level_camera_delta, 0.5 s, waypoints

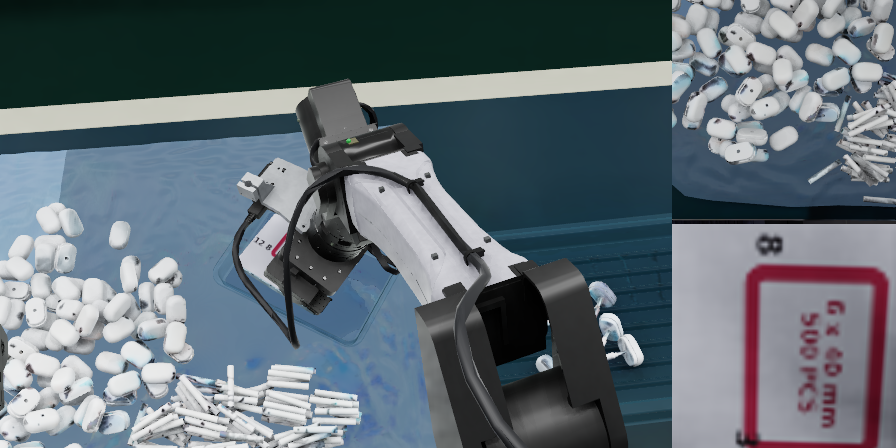R -21 774 410, -25 96 16, 55 1 84, 87. L -260 493 196, -4 90 44, 100 0 9, 94. Camera 805, 0 86 51, 100 0 0

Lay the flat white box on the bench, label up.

R501513498500501499499
